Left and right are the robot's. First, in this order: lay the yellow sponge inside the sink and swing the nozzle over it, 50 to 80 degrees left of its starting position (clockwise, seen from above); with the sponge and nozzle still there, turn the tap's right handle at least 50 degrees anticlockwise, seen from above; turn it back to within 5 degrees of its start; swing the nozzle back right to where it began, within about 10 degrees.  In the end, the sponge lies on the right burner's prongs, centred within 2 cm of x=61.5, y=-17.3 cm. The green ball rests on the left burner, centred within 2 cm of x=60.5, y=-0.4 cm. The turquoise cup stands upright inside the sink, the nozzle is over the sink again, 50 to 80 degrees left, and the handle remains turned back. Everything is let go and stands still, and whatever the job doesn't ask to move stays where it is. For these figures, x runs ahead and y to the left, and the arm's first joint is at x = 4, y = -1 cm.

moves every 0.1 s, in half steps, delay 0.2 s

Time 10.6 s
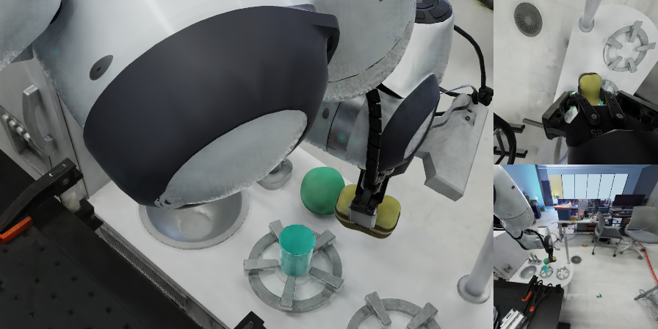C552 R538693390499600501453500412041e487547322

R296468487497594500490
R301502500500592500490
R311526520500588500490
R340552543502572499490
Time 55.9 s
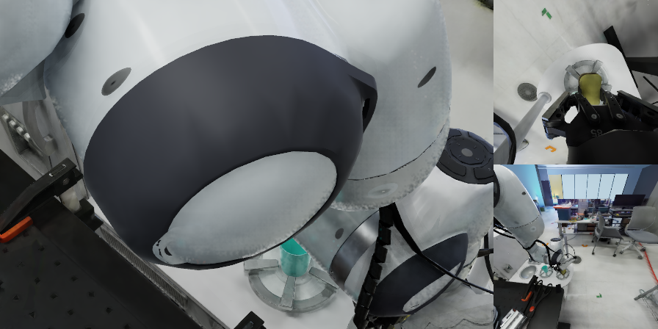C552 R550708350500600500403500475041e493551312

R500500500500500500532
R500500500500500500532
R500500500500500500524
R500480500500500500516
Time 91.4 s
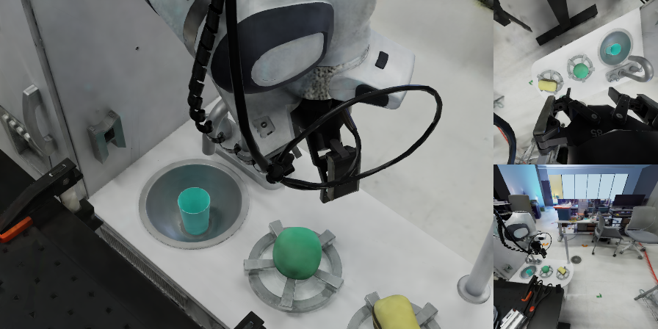C552 R521669381501600503459498591087e463515335

R485478479492500503500
R484478482494500502500
R484478482494500502500
R484478482494500502500
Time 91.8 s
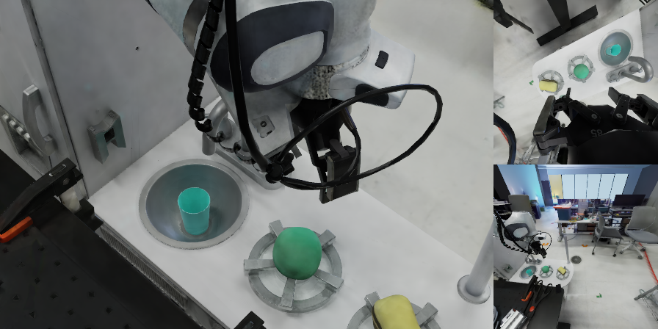C552 R521668381501600503459498591087e462514335

R487478485
R492482489
R495490494
R498498497
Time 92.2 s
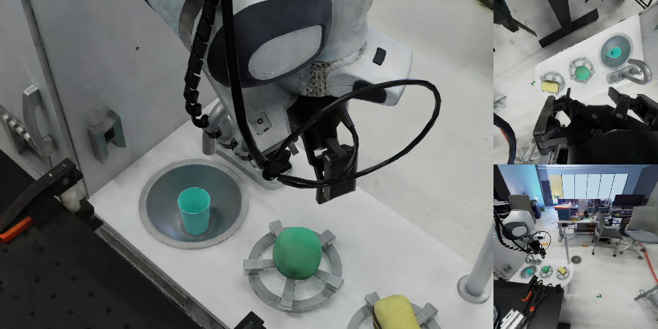C552 R519666379500600501458499591087e461513334

R502504499
R503506500
R504506502
R505506504
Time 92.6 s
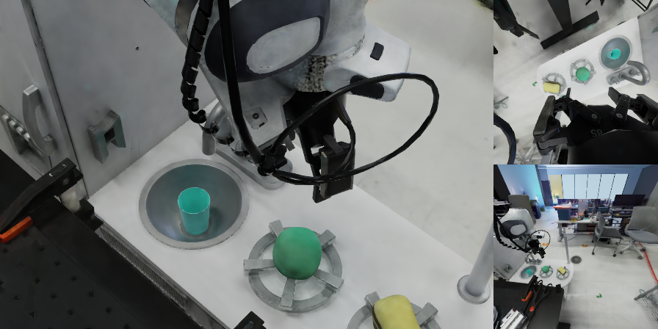C552 R519665378500600500459500591087e460511334

R505506504
R505506504
R504506505
R505506504
R505506504
R505506504
R505506504
R504504505
R504504505
R502502503
hold
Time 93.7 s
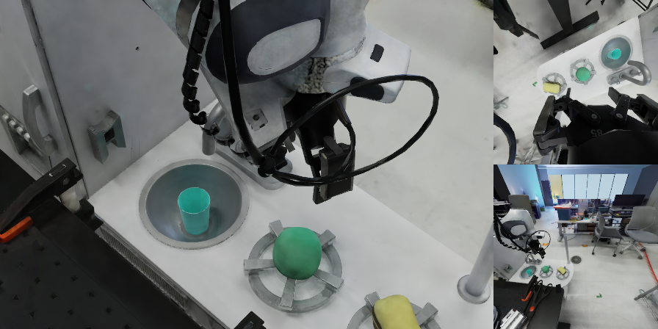C552 R519666379500600500459500591087e461512334

hold
hold
hold
hold
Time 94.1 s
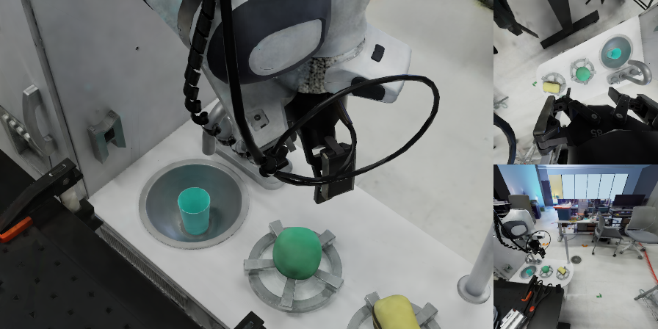C552 R519666379500600500458500591087e461512334

hold
hold
hold
hold
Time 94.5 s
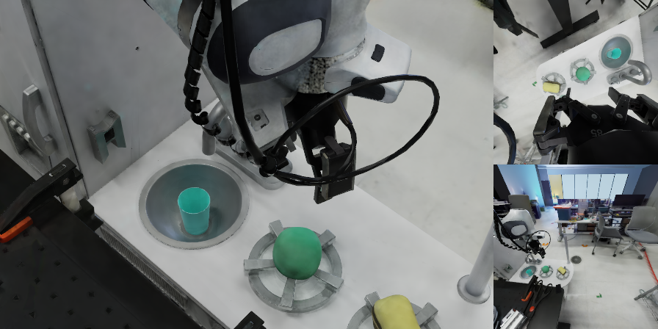C552 R519666379500600500458500591087e461512334

hold
hold
hold
hold
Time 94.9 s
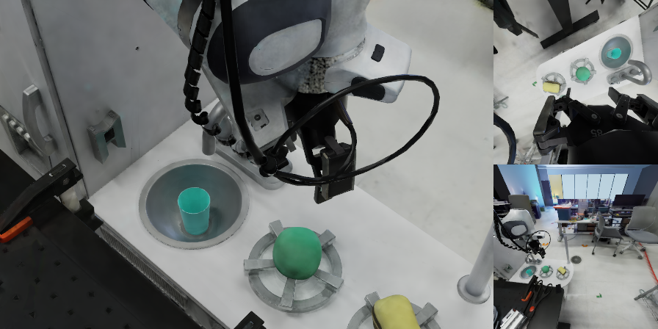C552 R519666379500600500458500591087e461512334

hold
hold
hold
hold
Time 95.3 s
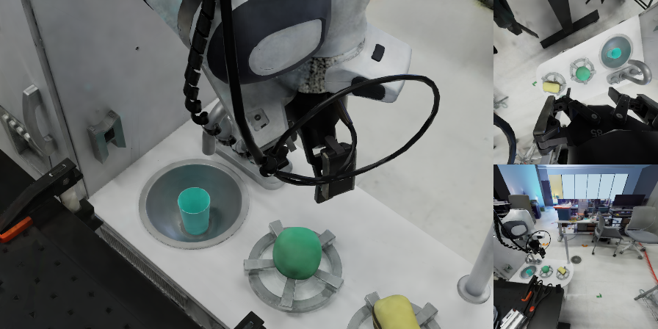C552 R519666379500600500458500591087e461512334

done
